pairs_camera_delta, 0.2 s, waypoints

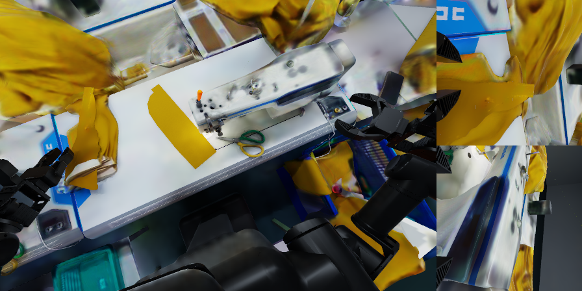R 369 -117 533, -77 -49 41, 60 -78 19, 94. L -573 22 640, -8 -67 73, 99 -10 2, 35. Camera 699, 0 -21 -98

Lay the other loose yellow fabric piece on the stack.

L: position x=+43 y=-35 z=-60 rotation rx=+0.0 ry=-0.1 rz=+0.3 grip=+1
